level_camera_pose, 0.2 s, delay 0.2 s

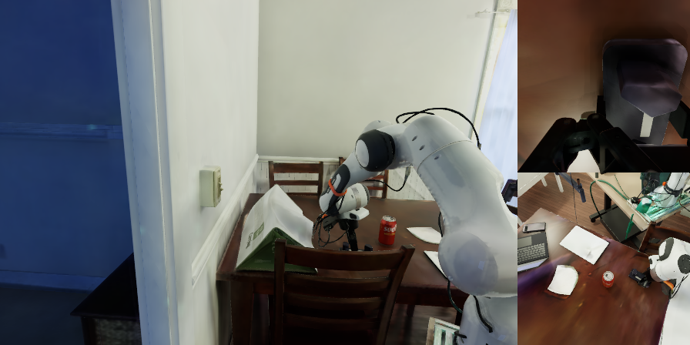R 413 600 1081, 24 97 -6, 19 2 98, 61. Camera 611, 0 23 97, 100 -2 0
R603650520524597494519502598061

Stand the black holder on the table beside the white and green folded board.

R602650523524597495522500598088
